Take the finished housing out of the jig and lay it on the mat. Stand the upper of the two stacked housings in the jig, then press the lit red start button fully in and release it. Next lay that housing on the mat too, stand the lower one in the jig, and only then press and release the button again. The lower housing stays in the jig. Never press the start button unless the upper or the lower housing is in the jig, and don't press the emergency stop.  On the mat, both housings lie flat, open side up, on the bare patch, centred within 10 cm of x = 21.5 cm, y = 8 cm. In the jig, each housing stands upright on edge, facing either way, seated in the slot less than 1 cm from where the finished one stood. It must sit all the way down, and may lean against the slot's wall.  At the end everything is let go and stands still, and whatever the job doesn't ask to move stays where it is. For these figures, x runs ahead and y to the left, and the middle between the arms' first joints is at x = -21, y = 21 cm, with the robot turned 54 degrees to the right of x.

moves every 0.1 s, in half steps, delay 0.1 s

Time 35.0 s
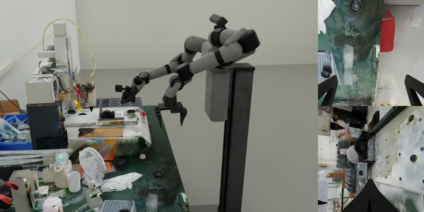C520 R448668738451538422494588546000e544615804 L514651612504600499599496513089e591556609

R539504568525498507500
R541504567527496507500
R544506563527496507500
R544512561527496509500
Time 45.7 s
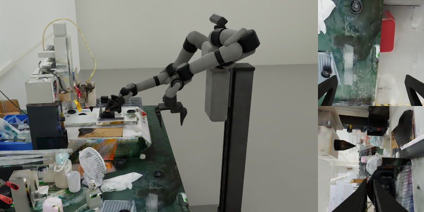C520 R426668704450512414498599515008e523629774 L514651612504600499599496513089e591556609

R503498494498498500492
R502498496500498500492
R502498498500500500492
R500492496
R496482498
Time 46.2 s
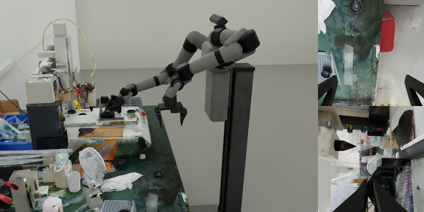C520 R426668704450512414498599515008e523629774 L514651612504600499599496513089e591556609

R496464498
R498448496
R498430496
R499416492495496506492
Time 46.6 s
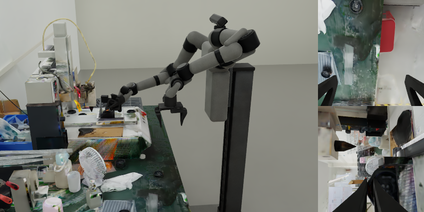C520 R426662703450512414499599515008e524629775 L514651612504600499599496513089e591556609

R498456502
R497488508
R495504514
R497506512
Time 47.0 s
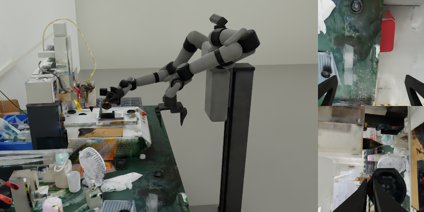C520 R426655701451510413496599514008e524627777 L514651612504600499599496513089e591556609

R497506512
R497504510
R497504508
R497502506
R498502504
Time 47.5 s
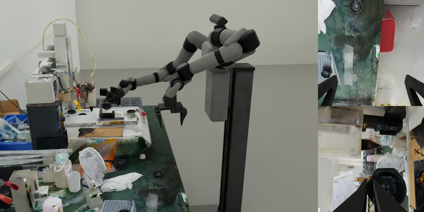C520 R426655702451511414497599514008e524627777 L514651612504600499599496513089e591556609

hold
hold
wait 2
R516504482507494507492
R532508465515486514492
